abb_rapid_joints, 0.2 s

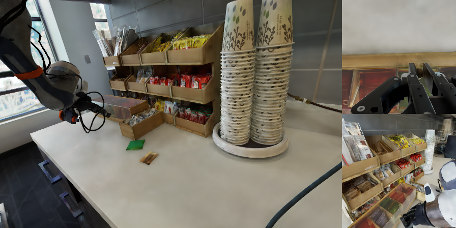R joints -3 16 30 -130 -106 155 120, 554 282 46, 69 3 -73, -3 100 1, 17. Camera 208 -504 329, 66 65 -38, 66 -75 -12
MoveAbsJ [-2.6,16.2,30.4,-129.9,-106.2,155.4,120.5], vmax, fine, tool0;
g_MoveTo 17.1;

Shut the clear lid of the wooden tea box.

MoveAbsJ [-2.1,17.3,29.9,-128.9,-106.7,155.2,120.4], vmax, fine, tool0;
g_MoveTo 0.4;
